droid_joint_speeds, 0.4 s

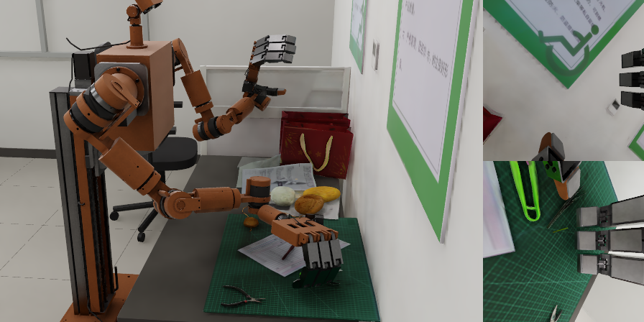R joints 133 -97 -125 -43 -77 83 89, 594 -387 22, 4 1 -100, 26 97 2, 30, tips -136 -56 128, -128 -89 124, -105 -116 122, -85 -144 112. L joints -113 -96 -158 96 -127 -122 -66, 460 401 409, 93 2 -38, 38 -2 92, 121, tips -131 38 143, -217 178 107, -191 209 105, -162 233 93. Camera 517 -1776 866, -10 93 -34, 99 10 0

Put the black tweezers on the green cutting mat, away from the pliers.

[0.01, 0.03, -0.14, 0.00, 0.10, 0.04, 0.02, 0.74, 0.000, 0.000, 0.000, 0.000, 0.000, 0.000, 0.000, 0.000, 0.000, 0.000, 0.000, 0.000, 0.00, 0.00, 0.00, 0.00, 0.00, 0.00, 0.00, 0.00, 0.000, 0.000, 0.000, 0.000, 0.000, 0.000, 0.000, 0.000, 0.000, 0.000, 0.000, 0.000]
